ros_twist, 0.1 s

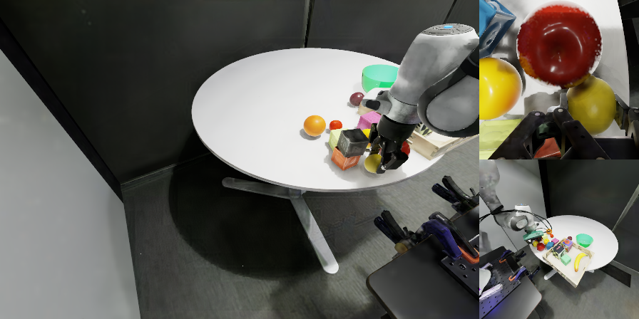R 403 31 27, 0 0 -100, -91 41 0, 51. Camera 151 536 529, 65 -25 -71, -43 -90 -8

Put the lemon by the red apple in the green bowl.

twist: {linear: {x: -0.002, y: 0.000, z: 0.077}, angular: {x: 0.00, y: 0.00, z: 0.00}}
gripper: {position: 0.011}
